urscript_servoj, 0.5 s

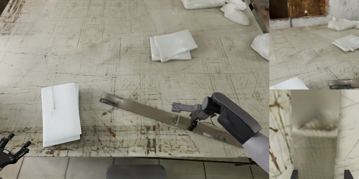R joints 55 59 -74 -90 1 46 66, 411 -307 28, 2 3 -100, 95 -32 1, 70. L joints 50 17 -70 -122 -41 21 -66, 261 428 290, 90 -36 -25, -37 -93 0, 70. Camera 157 5 884, 47 0 -88, 0 -100 0
servoj([0.9592, 1.0323, -1.2907, -1.5651, 0.0259, 0.7948, 1.1543]) # right
rq_move(0) # right
servoj([0.8703, 0.2985, -1.2252, -2.1277, -0.7170, 0.3641, -1.1480]) # left
rq_move(0) # left

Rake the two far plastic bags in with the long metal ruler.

servoj([0.9993, 1.0354, -1.3641, -1.5615, 0.0976, 0.7892, 1.1031]) # right
